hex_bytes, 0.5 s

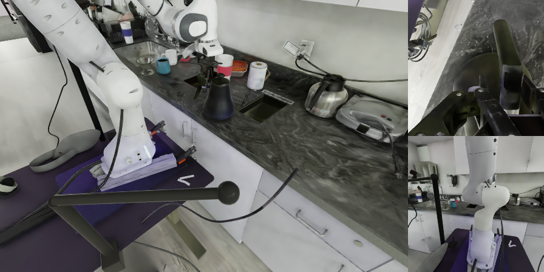R 11 432 817, 2 100 0, 37 -1 93, 42. Camera 549, 0 67 75, 100 0 0

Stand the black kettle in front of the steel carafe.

7FE7FF8018048087EDFFF
